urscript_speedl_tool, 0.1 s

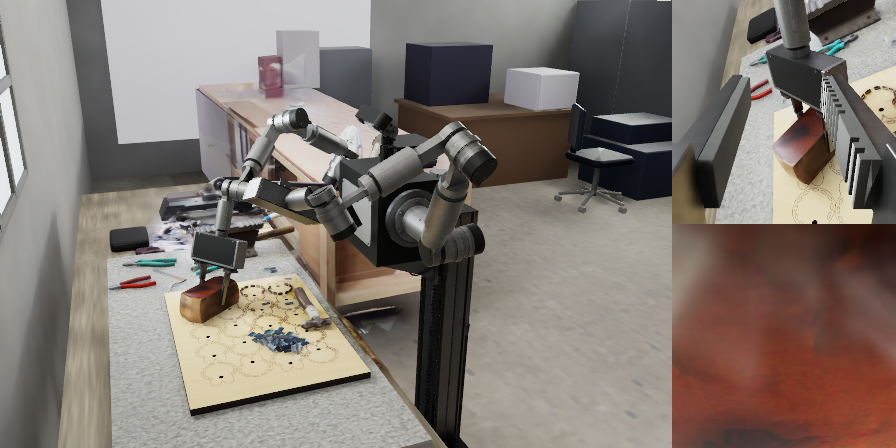R -350 779 1537, -16 94 -29, 86 -1 -51, 74. L -170 447 1339, -47 35 81, 84 47 28, 28. Base. Head 0 51. Camera 835, 0 34 94, 100 0 0

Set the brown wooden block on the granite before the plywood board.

speedl(in_tool([0.030, -0.003, -0.044, 0.02, 0.14, 0.03]), a=5) # right
rq_move(163) # right
speedl(in_tool([0.000, 0.000, 0.000, 0.00, 0.00, 0.00]), a=5) # left
rq_move(183) # left
set_base([0.000, 0.000, 0.00])
set_head([0.00, 0.00])
